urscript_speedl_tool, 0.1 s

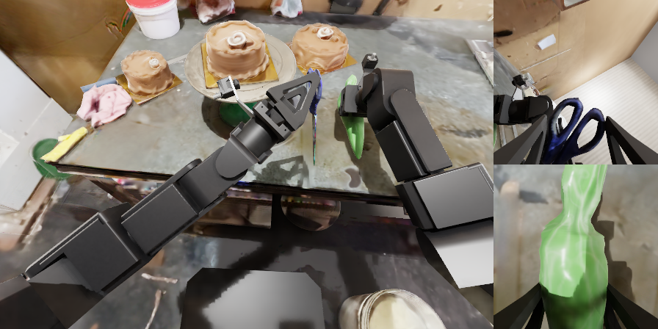R 282 449 422, 4 90 44, 99 0 -10, 52. L 94 244 279, 71 -38 60, -1 -85 -53, 61. Base. Camera 511, 0 87 50, 100 0 0

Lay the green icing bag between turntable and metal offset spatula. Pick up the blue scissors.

speedl(in_tool([-0.052, 0.034, 0.079, -0.07, -0.09, 0.05]), a=5) # right
rq_move(128) # right
speedl(in_tool([-0.057, 0.058, 0.086, 0.01, 0.50, -0.47]), a=5) # left
rq_move(129) # left
set_base([0.000, 0.000, 0.00])
